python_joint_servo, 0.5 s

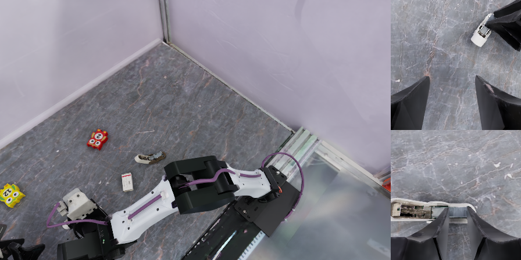R joints 65 131 92 -18 57 52, 326 106 38, 88 -8 -46, -9 -100 0, 24. L joints 11 91 58 -34 52 56, 341 252 106, 38 -73 -56, -85 -52 9, 58. Camera -1 8 805, 34 -36 -87, -72 -70 1
right.servo_j([1.137, 2.292, 1.610, -0.306, 1.003, 0.900])
right.gripper.move(0.024)
left.servo_j([0.192, 1.583, 1.008, -0.590, 0.902, 0.971])
left.gripper.move(0.058)

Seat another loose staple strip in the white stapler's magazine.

right.servo_j([1.135, 2.289, 1.614, -0.310, 1.002, 0.894])
right.gripper.move(0.039)
